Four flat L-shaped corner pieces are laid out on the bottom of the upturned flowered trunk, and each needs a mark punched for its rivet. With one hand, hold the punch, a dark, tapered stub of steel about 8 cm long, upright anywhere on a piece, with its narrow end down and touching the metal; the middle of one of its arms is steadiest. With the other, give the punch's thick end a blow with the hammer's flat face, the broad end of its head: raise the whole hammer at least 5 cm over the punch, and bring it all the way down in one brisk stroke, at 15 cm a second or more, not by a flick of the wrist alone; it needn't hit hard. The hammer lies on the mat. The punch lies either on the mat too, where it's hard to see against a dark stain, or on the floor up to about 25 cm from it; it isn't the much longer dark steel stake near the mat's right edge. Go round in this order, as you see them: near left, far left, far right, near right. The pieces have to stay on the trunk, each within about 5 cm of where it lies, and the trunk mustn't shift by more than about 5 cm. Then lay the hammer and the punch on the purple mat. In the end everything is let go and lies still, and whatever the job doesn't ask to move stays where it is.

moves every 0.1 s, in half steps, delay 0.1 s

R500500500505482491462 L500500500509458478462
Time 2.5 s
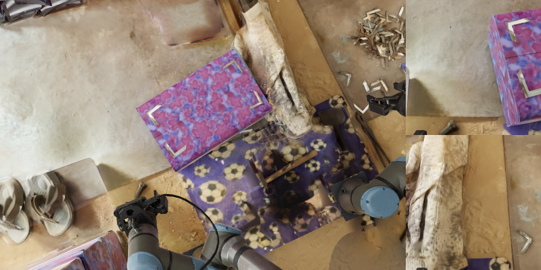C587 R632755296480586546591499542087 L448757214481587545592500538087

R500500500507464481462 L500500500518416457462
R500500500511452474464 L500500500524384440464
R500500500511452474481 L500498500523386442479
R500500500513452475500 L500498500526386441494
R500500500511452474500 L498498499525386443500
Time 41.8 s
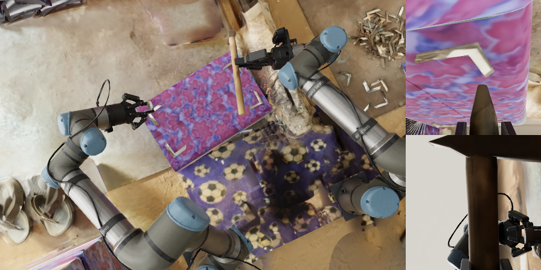C587 R521769322401500489501600495024 L447809292577558527467500594030

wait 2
L524500528500504500490
L586502594500512500490
L685506673500522500490
L655508636498518499490
L707510643499522497490
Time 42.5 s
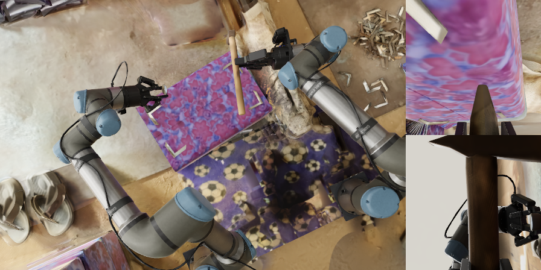C587 R521769322401500489501600495024 L471809314579558519477499597030

L757512640500526496490
L734512621502522496490
L706512577500518496490
L644510543500512496490
L625506538499512497490
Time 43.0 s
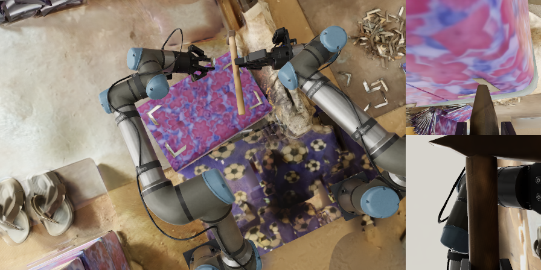C587 R521769322401500489501600494024 L517810336583556507492499600030

L534506509
L502504501
L503506499
L503506499
L503506499
L502504501
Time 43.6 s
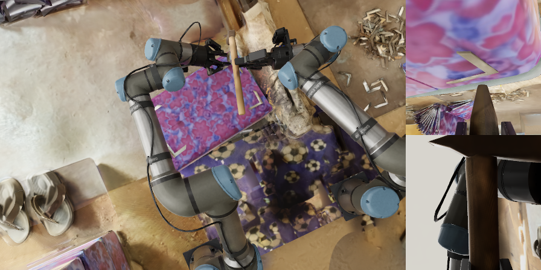C587 R521769322401500489501600494024 L521810337583556506494499600030

hold
hold
hold
hold
L503512499
L504532497
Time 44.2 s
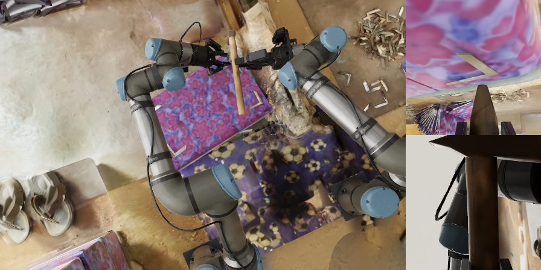C587 R521769322401500489501600494024 L521811338583556506494499600030

L504542497
L501528498
L500510500
L499506497
L499506497
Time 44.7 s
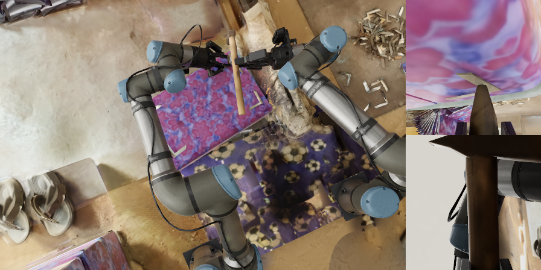C587 R521769322401500489501600494024 L521816337583556506494499600030

L499506497
L499504497
L499504497
L499504497
L499504497
L499504497
L499504497
L499504497
L499504497
L499504497
R499534488 L499504497
R502610461 L499504497
R510676429 L499504497
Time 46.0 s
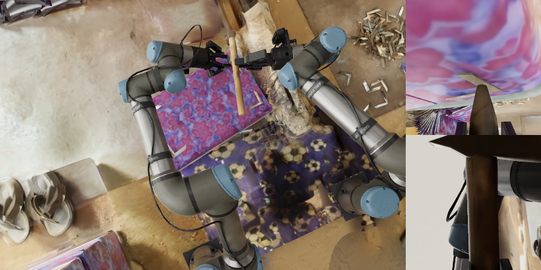C587 R521773321401500489501600495024 L522816337583555506494499600030

R516660425 L499504497
R511584456 L499504497
R505524487500500500475 L499504497
R499504497498500499472 L498504499
R499504497498500499472 L498504499
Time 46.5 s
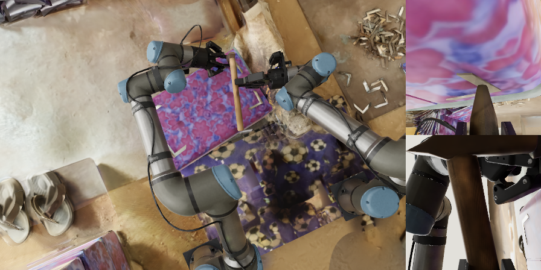C587 R523795311401500489500600495028 L522816337583556506494499600030

R499504497498500499472 L498504499
R502504496 L498504499
R502504496 L498504499
R501504498 L498504499
R499504497 L498504499
R499504497 L498504499
R501504498 L498504499
R501504498 L498504499
R501504498 L498504499
R501504498 L498504499
R501492498
R501480498
R501480498
R500476500 L498502499
R500476500502500501473 L498500499
R498472499502500501474
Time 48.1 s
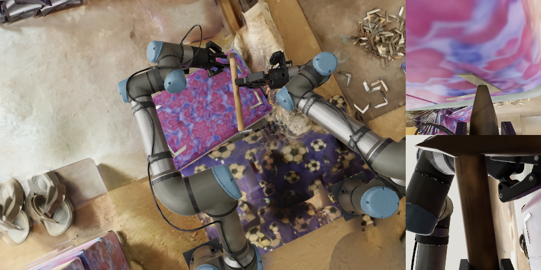C587 R523792311401501489501600494025 L522816337583556506494499600030

R497468501502500501475 L498494499
R497464501 L498490499
R499460502 L500482500
R500462500 L500476500
R500460500 L499472502
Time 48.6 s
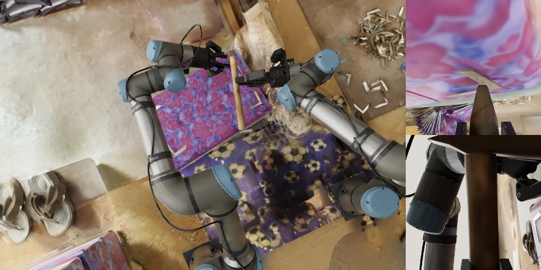C587 R523786311401501489501600494024 L521814337583556505494500600029

R500460500 L500472500
R499472502 L500480500
R499484502 L500490500
R499494502 L500494500
R500496500 L500496500
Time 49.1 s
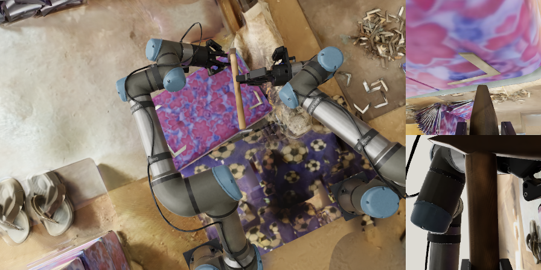C587 R523781311401501489501600494024 L521811337583556505494500600030

R500496500
R500496500 L500496500
R500496500
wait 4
R514490482
R551466436500498500490
R596444381498494499490
R626438344498492499490
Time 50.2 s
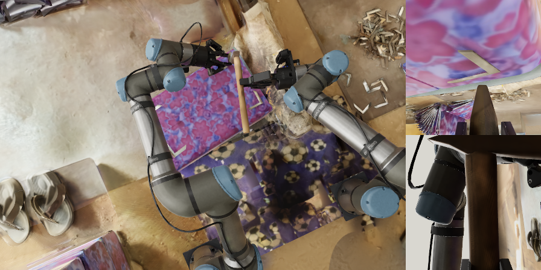C587 R531776301401500488501600495024 L521811337583556506494499600029

R623454345498492499490
R590476387
R544492446
R512500486
hold
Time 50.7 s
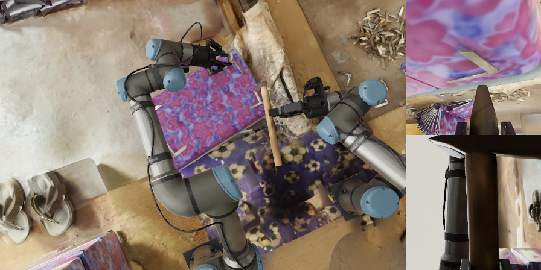C587 R548769280401500485501600494024 L521811337583556506494499600029

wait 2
L505498494
L521496473
L543494443500504500490
L564494411500506500490
L579494388500508500490
L584500368500508500490
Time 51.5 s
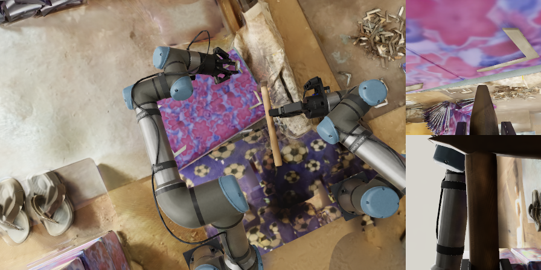C587 R549770279401500485501600494024 L532809323583556503497499600029

L582504363500508500490
L573510367500508500490
L558510388500506500490
L537510424
L516506465
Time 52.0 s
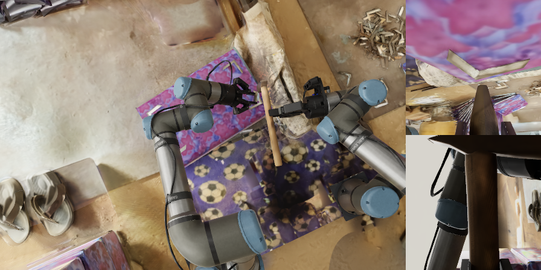C587 R549770279401501485501600494024 L547810296583556499502499600029

L505504491
hold
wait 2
L501514498
L503536499
L504546497
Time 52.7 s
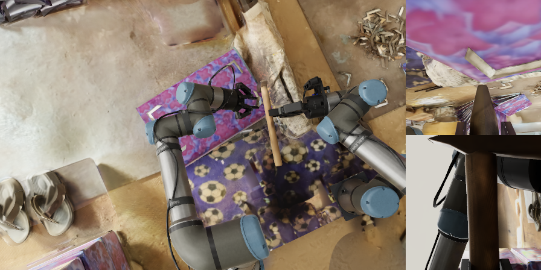C587 R549770279401501485501600494024 L547813295583556499502499600029

L503532499
L501512498
L500504500
L500504500
L500504500
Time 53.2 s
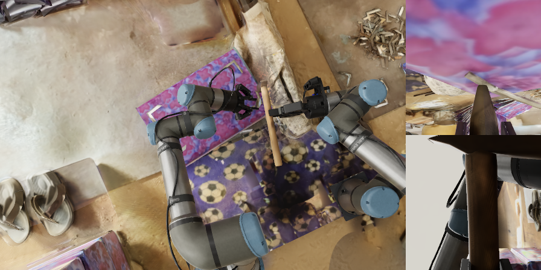C587 R549770279401501485501600494024 L548816295583556499502499600029

L500504500
L500504500
L500504500
L499504497
L499504497
L498504499
L498504499
L498504499
L498504499
R498516495 L498504499
R499558479 L498504499
R502608461 L498504499
R511636445 L498504499
R519628442 L498504499
R519590456 L498504499
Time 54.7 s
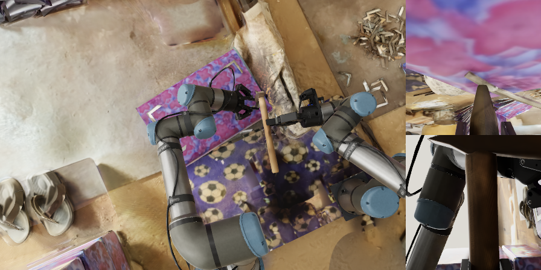C587 R550791271401501484502600494024 L548816295583555499502499600029

R509542478 L498504499
R502514492498498499473 L500504500
R501504498498498499471 L500504500
R501504498498498499471 L500504500
R500504500500500500471
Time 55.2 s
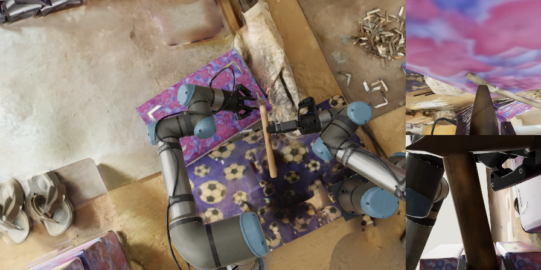C587 R551796268401500484501600494029 L548816295583556499502499600029

R500504500
hold
hold
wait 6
R500490500
R500480500
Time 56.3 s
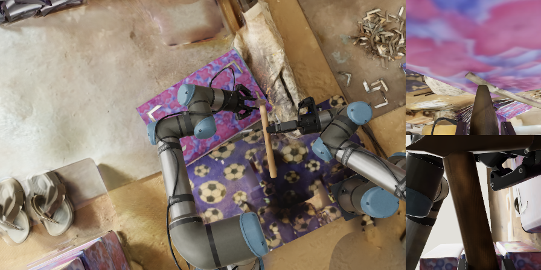C587 R551796268401500484501600495029 L548816295583556499502499600029

R500478500
R499476502 L498502499
R500476500500500500473 L498500499
R500474500500500500473
R500472500500500500475 L498494499
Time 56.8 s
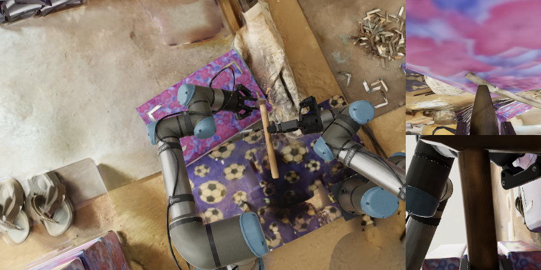C587 R551792268401501484502600494025 L548816295583556499502499600029

R499468502502500501475 L500488500
R499462502501500503475 L500480500
R499462502 L499476502
R499462502 L499474502
R499462502 L499474502
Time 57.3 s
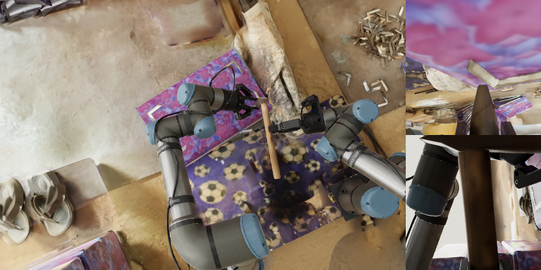C587 R551785268401500484501600493025 L548813295583556499502500600029

R500474500 L500482500
R500486500 L500490500
R500496500
R499496502
R499496502
R500496500
hold
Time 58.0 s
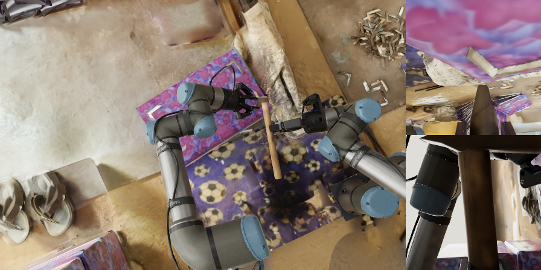C587 R551782268401500484501600494025 L548811295583556499502499600029

hold
hold
hold
R500502500501500498490
R501502498502502496490
R503504495506502492490
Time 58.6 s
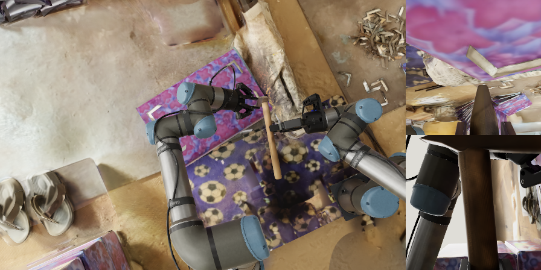C587 R551782268401501484502600494025 L548811295583556499502499600029

R505506491508502488490
R509508487512500486490
R512508481513500484490
R516508477515498481490
R521508473516496477490
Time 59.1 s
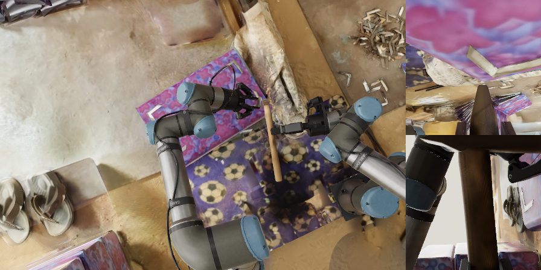C587 R553784265402511485511599501025 L548811295583556499502499600029

R529508470520494474490
R535506464521492473490
R541504460521490473490
R545500456521486473490
R551496454521484473490
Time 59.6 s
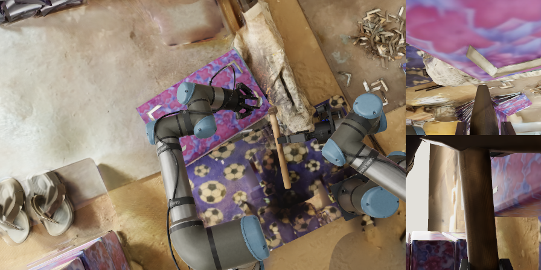C587 R562786256408536483533593519025 L548811295583556499502499600029

R553492453520482474490
R555490454517482475490
R557488455516482477490
R553486458514482478490
R549486462512482481490
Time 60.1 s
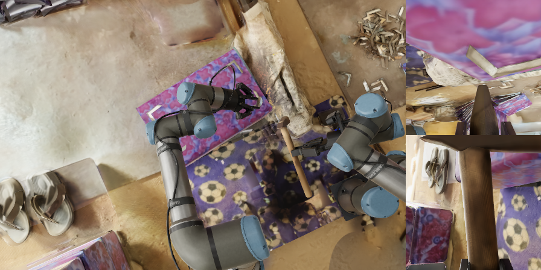C587 R574784246420556477546581537025 L548811295583556499502499600029

R540486471509484487490
R532488478507488490490
R521492486504492493490
R509496491
R502498496
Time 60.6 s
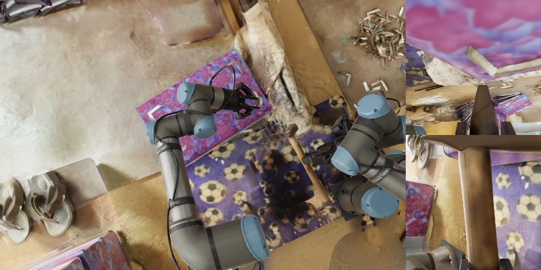C587 R580782242427563474548575544025 L548811295583556499502499600029

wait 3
R497514496501498498490
R487558486506490489490
R475620469513478480490
R473680448523464469490
R487718430531452462490
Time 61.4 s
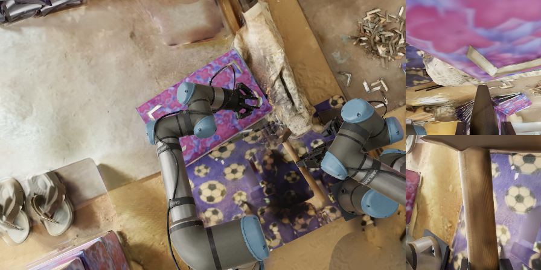C587 R577799237437572470550567555025 L548811295583556499502499600029

R509740417538440457490
R538742418545432456490
R566728428549428458490
R587700450552426461490
R593664474551428468490
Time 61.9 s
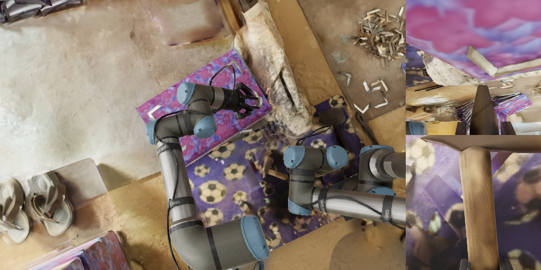C587 R586851220480596479526526593025 L548811295583556499502499600029

R584624494544436476490
R500500500500500500490
R500500500
R504512500506494497490
R486500497
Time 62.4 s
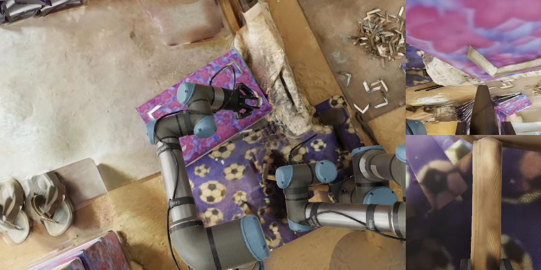C587 R586858219485598485516517597025 L548811295583556499502499600029

hold
hold
hold
R491522518510490503490
R472562551529474506490
R465578563537466506490
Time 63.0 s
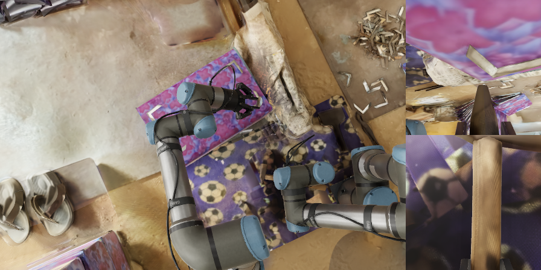C587 R584862222484598491509511599025 L548811295583556499502499600029

R479552541525478504490
R494516512506492501490
hold
hold
hold
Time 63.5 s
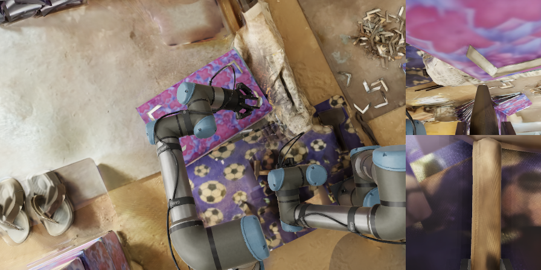C587 R582869227483599499499500600025 L548811295583556499502499600029

hold
L506484480495502504490
L522446428485502517490
L541398357470502532490
L548368295461500545490
L538368270460496551490
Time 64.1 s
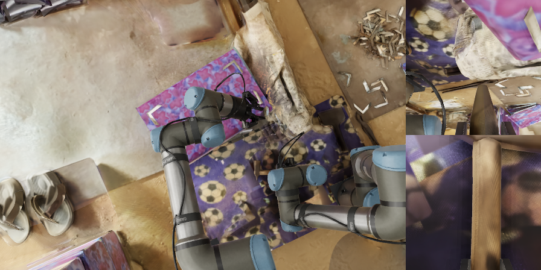C587 R582869227483599499499500600025 L553796274573567489502515599029

L521390286466494548490
L508430349478494534490
L501470428490498515490
L501496480
hold
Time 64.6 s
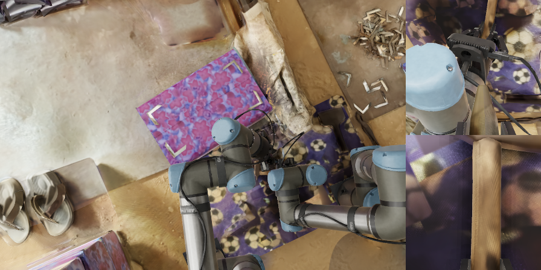C587 R582869227483599499499500600025 L556780244556580479494530595029

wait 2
L496514500499500502490
L488546498494498511490
L473594495489496521490
L458640490485492533490
L442676481482490543490
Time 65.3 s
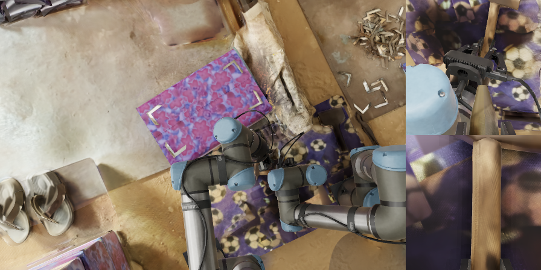C587 R582869227483599499499500600025 L552794243548584476488534593029

L431700469482488552490
L421710457483486559490
L414710444488482562490
L409698432492480563490
L407680423496478563490
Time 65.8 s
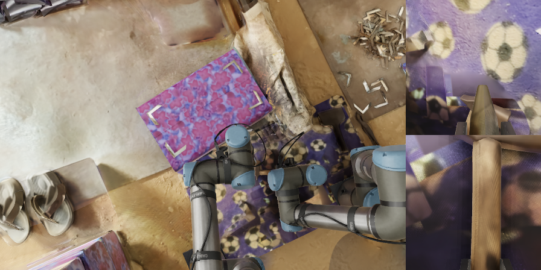C587 R582869227483599499499500600025 L536836235514594470464533587029

L409654419499480563490
L413626419504480558490
L423598422507484551490
L435572430509486543490
L452548446508490533490
